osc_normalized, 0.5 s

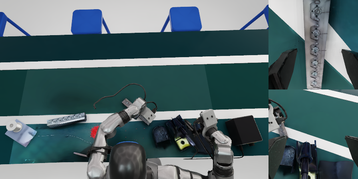R 229 -273 256, 72 34 -60, 38 -92 -6, 82. L 303 -41 43, -2 -2 -100, -75 67 1, 63. Camera 44 -13 1075, 36 0 -93, -2 -100 -1

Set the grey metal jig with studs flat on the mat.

[0.000, 0.000, 0.000, 0.000, 0.000, 0.000, -1.00, 0.112, 0.082, -0.145, 0.096, -0.069, -0.012, -0.51]
